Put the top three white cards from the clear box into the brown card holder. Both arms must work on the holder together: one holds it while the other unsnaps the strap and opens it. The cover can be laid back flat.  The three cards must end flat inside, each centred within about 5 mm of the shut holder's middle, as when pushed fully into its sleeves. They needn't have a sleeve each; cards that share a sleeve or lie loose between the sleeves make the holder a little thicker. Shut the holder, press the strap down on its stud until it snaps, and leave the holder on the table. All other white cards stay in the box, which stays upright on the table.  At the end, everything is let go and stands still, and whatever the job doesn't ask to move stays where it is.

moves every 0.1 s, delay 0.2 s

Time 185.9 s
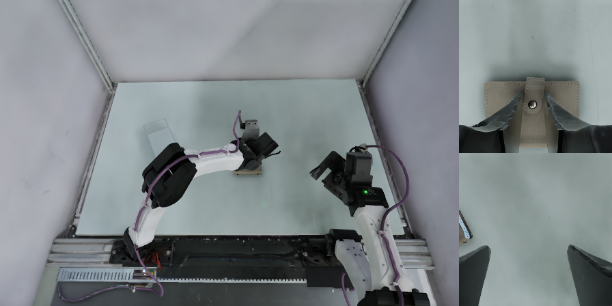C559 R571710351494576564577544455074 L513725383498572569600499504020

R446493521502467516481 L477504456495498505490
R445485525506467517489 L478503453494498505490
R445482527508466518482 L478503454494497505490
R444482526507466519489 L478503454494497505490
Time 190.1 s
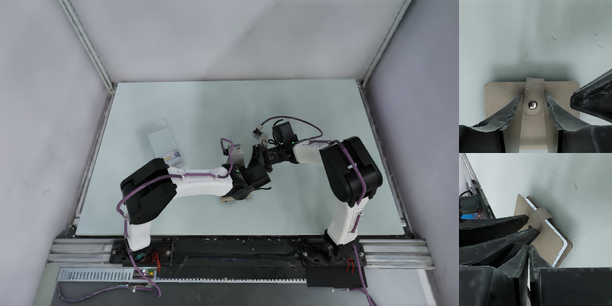C559 R507721361413549495546584527000 L499725357487574566599501517019

R505528492495502494500
R505529492495501495500
R505529491496501495500
R505528491496501495500
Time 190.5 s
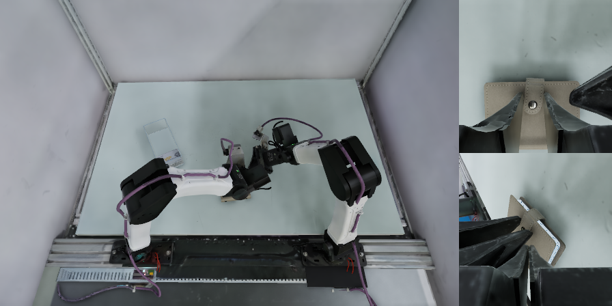C559 R507724361414550496548584526000 L499725357487574566599502517019

R505525491496501495500
R504522492496501495500
R504520492496501496500
R504520492496501496500
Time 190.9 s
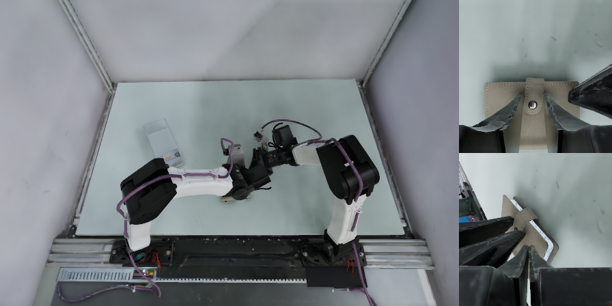C559 R507726361414551496548584526000 L499725357487574566599502517019

R504520492496501496500
R503518492496501496500
R502512494498500497500
R502511495498500497500
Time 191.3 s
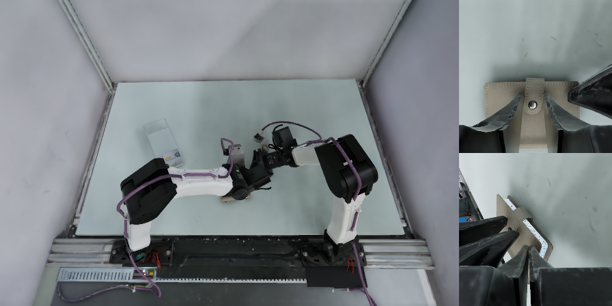C559 R508728360414552496549584524000 L499725357487574566599502517019

R502511495498500497500
R502511495498500497500
R502511495498500496500
R503511495498500496500
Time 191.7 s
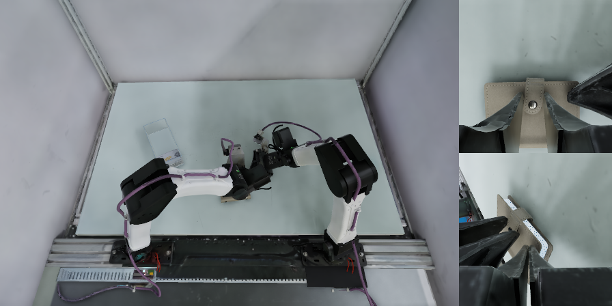C559 R507728360414551496549584524000 L499725357487574566599502517019

R503510495498500496500
R503510494498500497500
R503510494498500497500
R503510494498500496500
R503510495498500496500
R503510495497500496500
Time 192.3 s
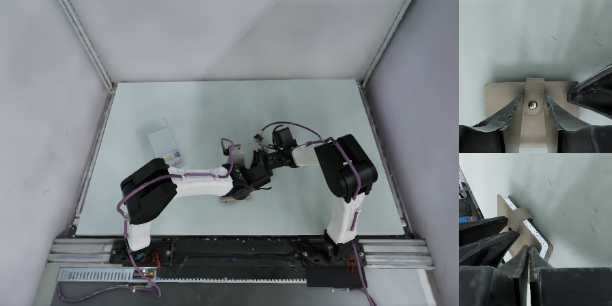C559 R507728360414551496548584524000 L499725357487574566599502516019

R503510495497500496500 L500499502497500499490
R503510495498500496500 L500498502493500498490
R503510495497500496500 L500497502488500498490
R503510495497500496500 L500496503486500498490
R503510495497500496500 L500495504482500497490
R503510495498500496500 L500495504479500496490
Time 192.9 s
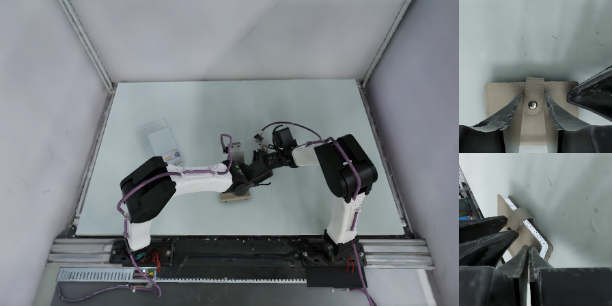C559 R507728360414551496548584524000 L499725358488581558599503516019

R503510495498500496500 L500496505476500495490
R503510495497500496500 L500496506475500494490
R503510495498500496500 L500496507475500494490
R503510495498500496500 L500496507475500494490
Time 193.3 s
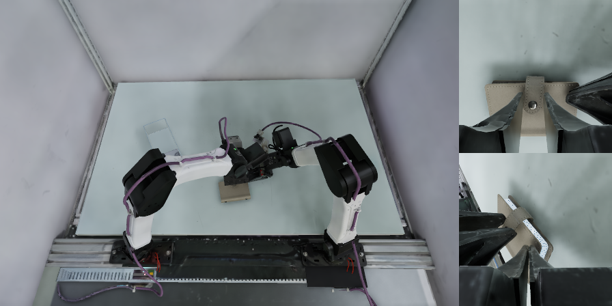C559 R507728360414551496548584524000 L499725360492594532599503516019

R503510495498500496500 L499496508476500494490
R503510495498500496500 L499497509477500494490
R503510495498500496500 L500496507485500496490
R503510495498500496500 L500496506494500498490
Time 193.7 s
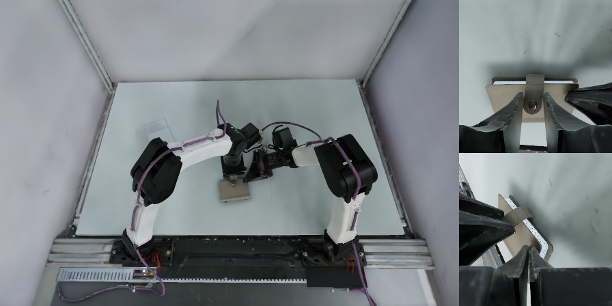C559 R507728360414551495548584524000 L499725361496600506599503515019

R503510495498500496500 L500496506502499500516
R503510495498500496500 L499496507505499501516
R503510495498501496500 L499496507505499501515
R503510495498501496500 L504496510506498499500
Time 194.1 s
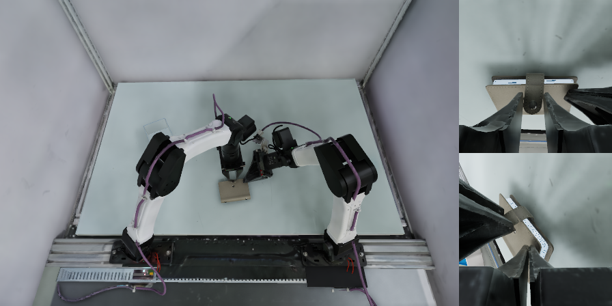C559 R507728360414550495548584524000 L497725361497600496599504514032

R504511496498501495500 L506494512508498498500
R504510496498500495500 L506494512508498498500
R504510496498500495500 L506494512508498498500
R504510496498500495500 L506485511507498498500
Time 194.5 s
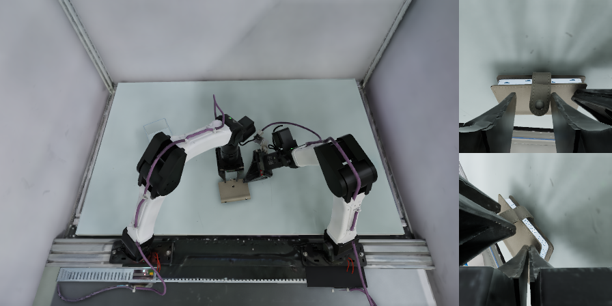C559 R507728360414550495548585524000 L497726360496600494599505513034

R504510496498500495500 L506476510506498497500
R504510496498500495500 L506467506505498497500
R504510496498500495500 L507458501505499496500
R503502496498500496500 L495464493506500489495
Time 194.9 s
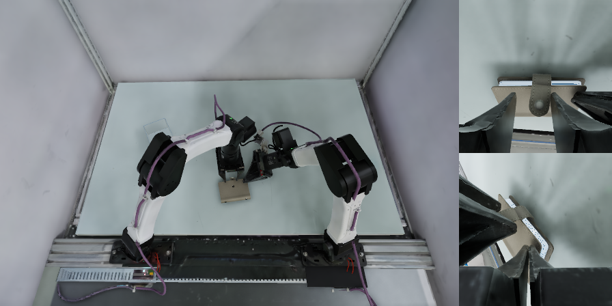C559 R507728360413550495548585524000 L497725361494600496599506514034

R502494496499500498500 L483473485507501481495
R502494496 L485481488506501482500
R501486497499499499500 L489487494508502476486
R500479497500499500500 L495494501510503471486
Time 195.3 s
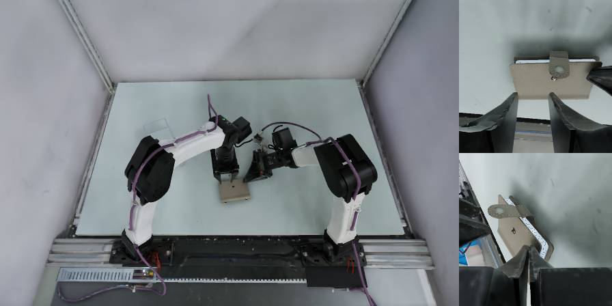C559 R507728360414550495548585524000 L487719353497600497599504514030

R500479497 L497499499507504475490
R504480500505499498514 L499499500509505473489
R506480505510500497509 L509501507511506470489
R506480507512500498508 L508505503509506474493
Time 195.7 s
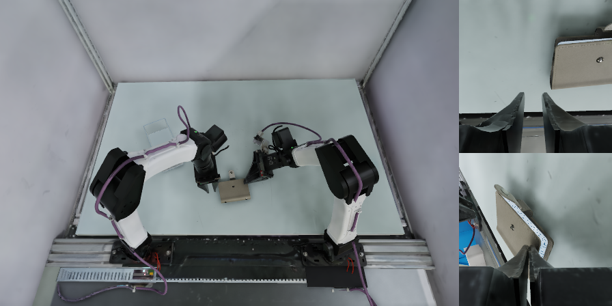C559 R508727358416554495551583522005 L479721349514599501598486515008

R507484509513500497505 L514505507509506475496
R507484509512500498507 L523503515511505475500
R506484508512500499506 L524505514510505476500
R506485508511501499500 L522503514509505478500
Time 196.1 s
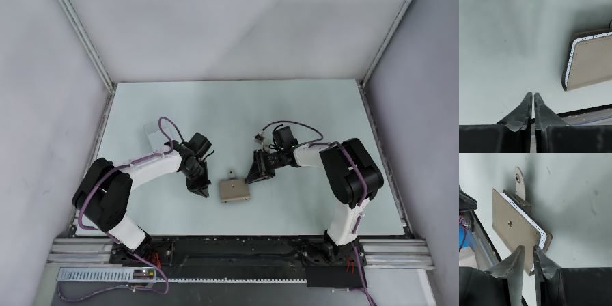C559 R510726359418558498555579527014 L476727345526596503596474513000

R504483508510500500500 L522498517510504480500
R502480509509500502500 L521494517510504482500
R498479509508499504508 L522493515508504485500
R496480508507499505508 L522492515507503487500
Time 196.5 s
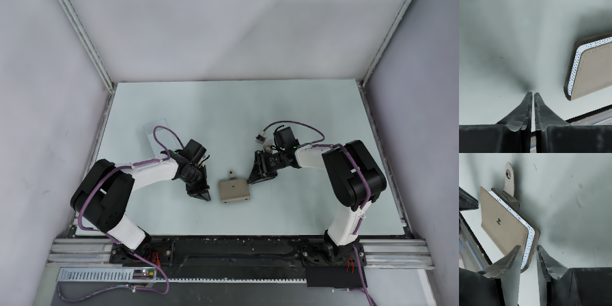C559 R512729359423563502561573530015 L477732345535593504593464511000

R494480507507499506506 L521493515507503489500
R493481507506499506508 L518494513505503490500
R491483507506499506508 L516494510504502491500
R491481508507499507506 L514495508503502491500
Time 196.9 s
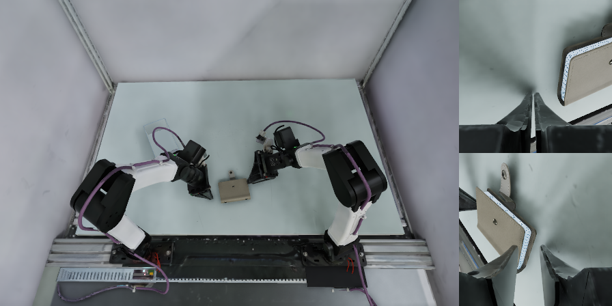C559 R513729359424564502562572531027 L479731347539592508591460509000

R491481508507499507500 L514494508503502492500
R492482508506499506500 L514494508503502492500
R493482508505499506500 L514493508503502492500
R494482507505499506500 L513494507502502493500
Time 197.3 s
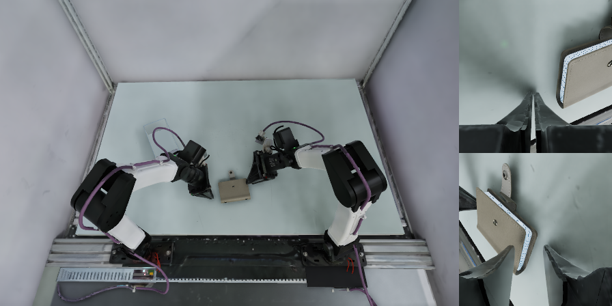C559 R512729359423564503561572532030 L480731347540591508591459508000

R494482507505500506500 L510495506502502494500
R494482507505499506500 L506496505501501496500
R494483506504499505500 L503496504
R495486504503499505500 L501497503
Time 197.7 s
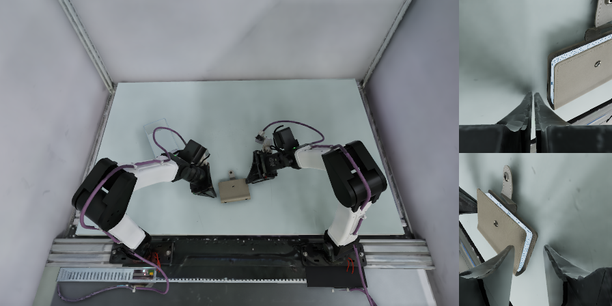C559 R512728360423563504561572533030 L482731348545589508589454507000

R496490502501499504500 L501498502
R497493502 L500498502
R499496502 L500498502
R500498502 L500499502
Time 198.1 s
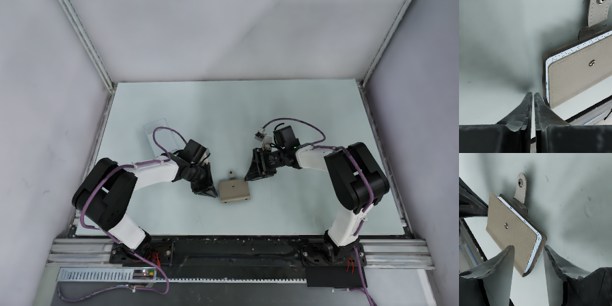C559 R510725361420560505558574536030 L483730348546588508588453506000

R500498503 L500498502
R501499503 L500499502
R501500502 L500499502
R501501501
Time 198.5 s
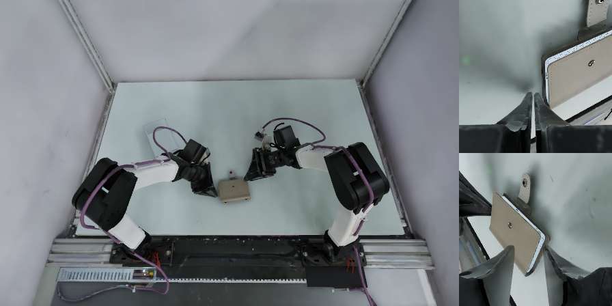C559 R510725361420559504557574536030 L483730348547588508588453506000

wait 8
R500505499 L500501500
R499508499 L501501501
R498510499 L502501502
R498513500 L502501503
R496512500 L502500502
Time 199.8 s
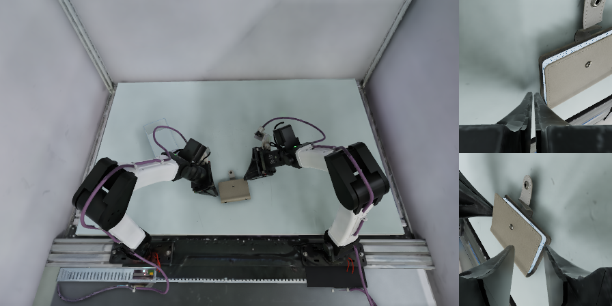C559 R510725361420559505557574536030 L484730349547588509588453506000

R495511499
R493508498
R491507497
R491507497
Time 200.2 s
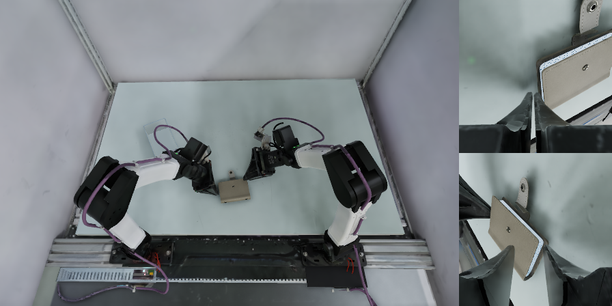C559 R509726361419559505556575536030 L484730350547588509588453506000

R492507497
R494505497
R495503497
R496503498
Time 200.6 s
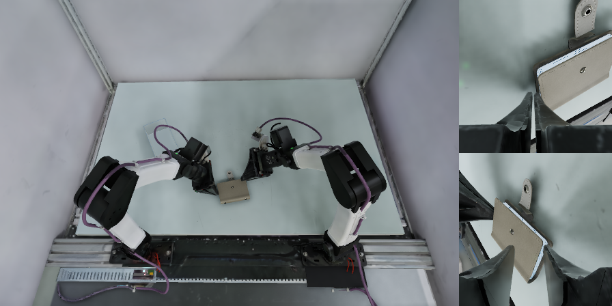C559 R507725361419559504556575536030 L484730350546588509588453506000

R497503498
R498503499
R498503499
R498503499
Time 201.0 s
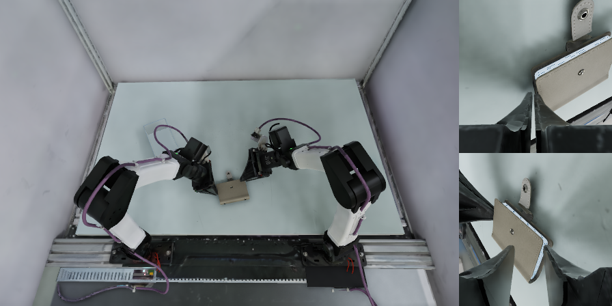C559 R507725360419559504556575535030 L484730350546588509588453506000

R498503499
R498503499
R499502499
hold
hold
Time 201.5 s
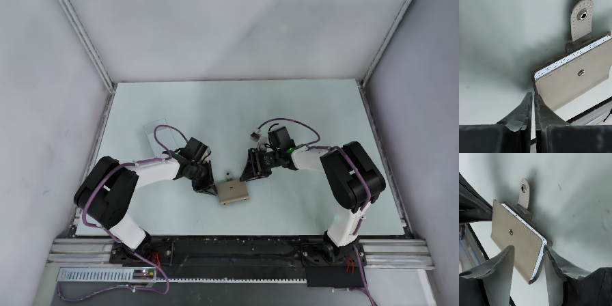C559 R506726360420560505557574535030 L484730350546588509588454506000

R500501499
R500501498
R501501498
R501501498
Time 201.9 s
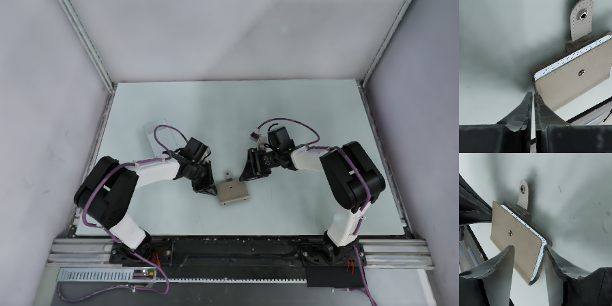C559 R506726361420560505557574536030 L484730350546589508588454506000

R501501498
hold
hold
hold
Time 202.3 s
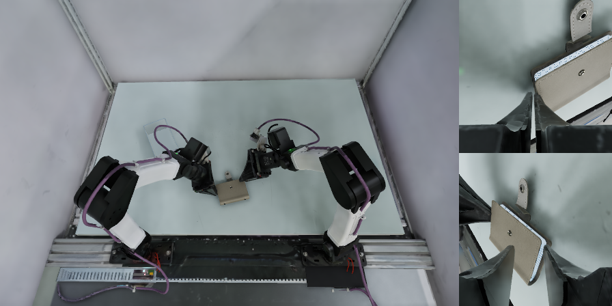C559 R506726360420560505557574536030 L484730350546589508588454506000

R501502501500496500500
R501504503500492500500
R500504504500491500500
R499504506499493500500
R499503505499495500500
R500502503499497500500
R501501504
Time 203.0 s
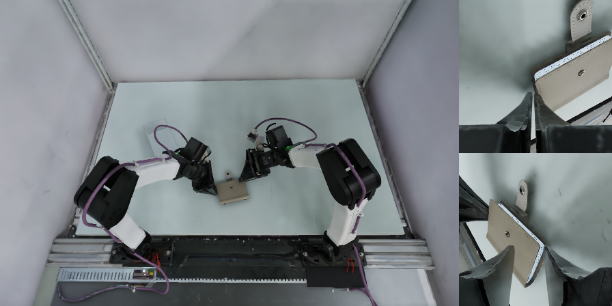C559 R505728361420560500555573539030 L484730350546588509588453506000

R501500504
R501500504
R501499504
R501499504
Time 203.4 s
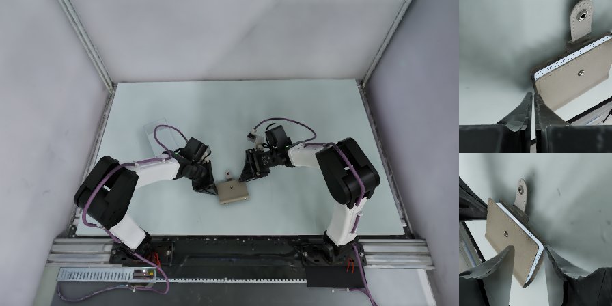C559 R505728361420560500555573540030 L484730350546588509588453506000

R500500504
R501500503
hold
hold
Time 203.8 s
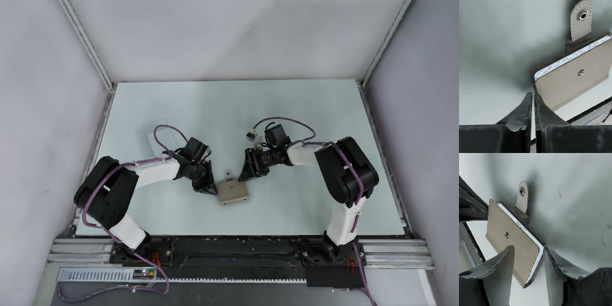C559 R505728361420560498554574540030 L484730350546588509588453506000

hold
hold
hold
R498499501
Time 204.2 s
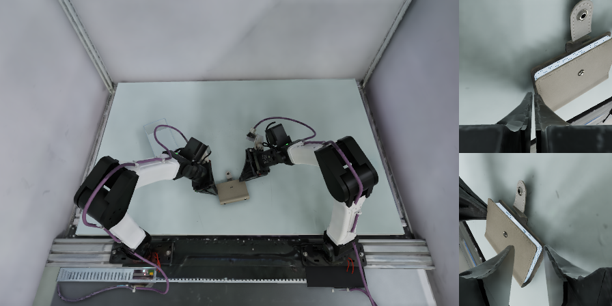C559 R505728361420560498554574540030 L484730350546588509588453506000

R497500501
R495500500
R494500499
R493500499
R491500499
R491497499
R492495500
